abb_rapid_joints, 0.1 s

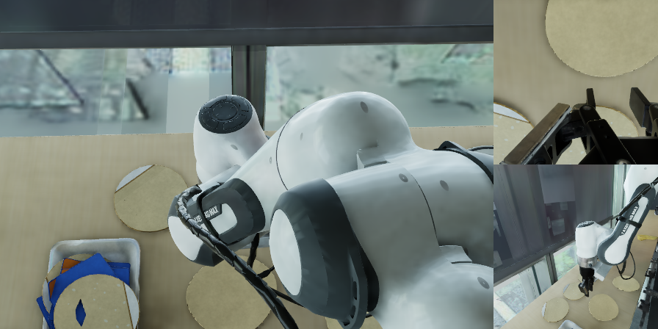R joints 9 50 10 -105 -19 154 28, 580 212 54, -1 0 -100, -8 100 0, 40. Camera -10 190 1211, 53 0 -85, -1 -100 0
MoveAbsJ [9.1,49.8,10.0,-104.8,-19.1,153.7,27.8], vmax, fine, tool0;
g_MoveTo 40.3;

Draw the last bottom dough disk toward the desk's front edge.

MoveAbsJ [9.7,53.3,9.3,-101.7,-19.6,154.6,28.1], vmax, fine, tool0;
